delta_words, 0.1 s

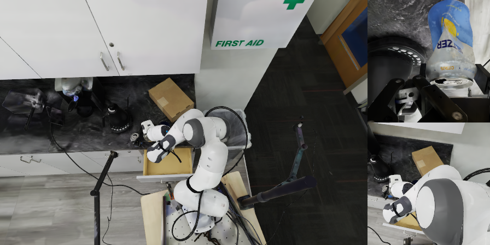R -329 1223 491, -68 71 18, -25 0 -97, 65. Camera 1356, 0 90 44, 100 0 0

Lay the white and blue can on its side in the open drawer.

R right 3 up 7 away 1 cw 1 close 1
